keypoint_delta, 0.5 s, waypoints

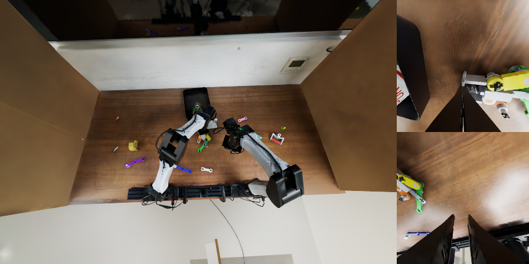R 171 798 216, 0 100 1, 93 0 -38, 23. L 12 884 364, -4 99 16, 29 16 -94, 0. Camera 910, -1 93 37, 100 1 0

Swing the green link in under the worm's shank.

R500500500504500498496500501 L499504497496500500496500500
